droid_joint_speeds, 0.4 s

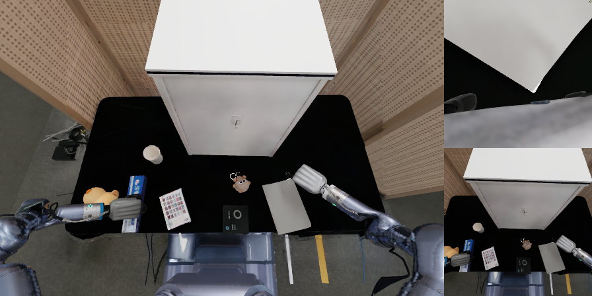R joints 31 -79 -6 -56 -114 60 -6, 369 -357 81, -1 -2 -100, 68 74 -2, 91, tips -12 81 134, -17 156 142, -21 85 84, -35 80 71, -51 87 61. L joints -40 -81 35 -43 129 79 16, 285 349 51, 34 26 -90, -1 -96 -28, 53, tips -16 98 119, -9 141 139, 6 84 83, 22 84 71, 39 90 64. Camera 193 -25 891, 38 0 -93, -1 -100 0

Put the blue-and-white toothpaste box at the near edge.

[0.00, 0.00, 0.00, 0.00, 0.00, 0.00, 0.00, 0.01, 0.000, 0.000, 0.000, 0.000, 0.000, 0.000, 0.000, 0.000, 0.000, 0.000, 0.000, 0.000, 0.000, 0.000, 0.000, 0.04, -0.07, 0.00, 0.11, 0.00, 0.02, -0.03, 0.59, 0.000, 0.000, 0.000, 0.000, 0.000, 0.000, 0.000, 0.000, 0.000, 0.000, 0.000, 0.000, 0.000, 0.000, 0.000]
